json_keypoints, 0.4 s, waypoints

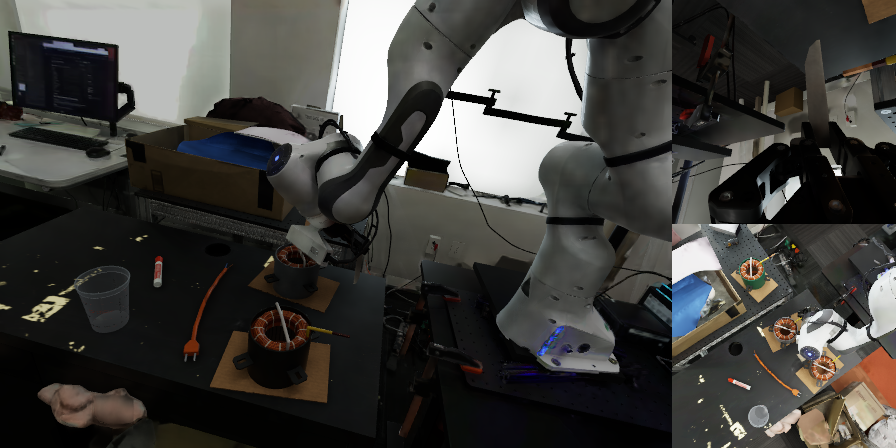R 380 -145 167, -54 -48 -69, 72 -69 -8, 19. Camera 406 577 572, 6 -90 -44, -98 -14 16
{"arm": {"points": [444.7, -87.1, 249.5, 365.8, -131.2, 168.2, 393.7, -158.2, 165.1]}}

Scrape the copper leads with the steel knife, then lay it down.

{"arm": {"points": [445.4, -90.7, 251.3, 374.5, -148.8, 173.2, 390.6, -149.1, 161.4]}}
